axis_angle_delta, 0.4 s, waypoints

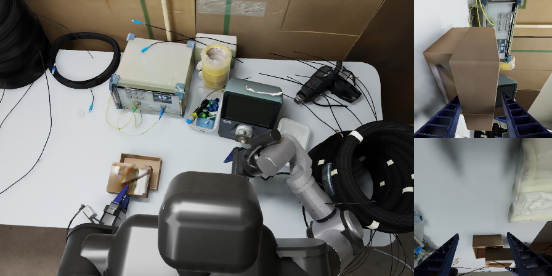R 305 -70 123, 3 42 -91, -100 7 0, 72. L 235 271 75, 96 -26 -6, 6 0 100, 58. Camera 9 -24 1224, 35 2 -93, 6 -100 0

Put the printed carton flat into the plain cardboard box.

right position: -1.2 6.3 0.0; rotation: 0.44 -0.14 0.89 0.7; gripper: 6.8
left position: -2.6 1.7 0.0; rotation: 0.10 0.99 -0.03 6.3; gripper: 6.6
